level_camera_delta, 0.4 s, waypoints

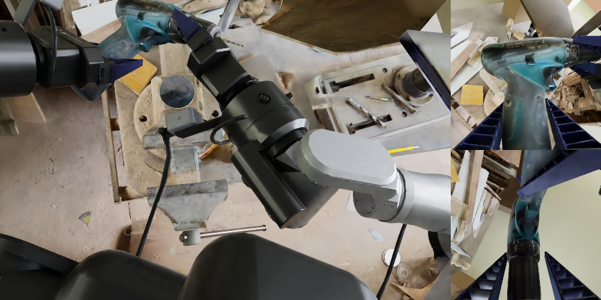R -2 497 296, -56 31 77, -45 -89 3, 57. L -93 541 269, 69 59 43, 71 -44 -55, 57. Camera 859, 11 97 23, 99 -11 0

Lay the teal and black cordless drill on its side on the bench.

R513495496500496498499 L500500500500500500459
